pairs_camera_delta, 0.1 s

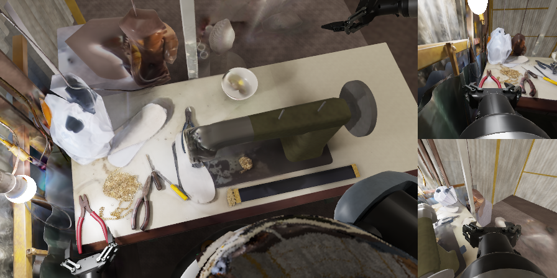R 309 -330 813, -71 -14 69, 45 -84 29, 103. L -330 261 868, -30 -63 71, 94 -31 12, 102. Camera 927, 0 -36 -93

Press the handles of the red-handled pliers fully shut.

L: position x=-2 y=+1 z=+7 rotation rx=-0.2 ry=-0.1 rz=-0.1 grip=+1
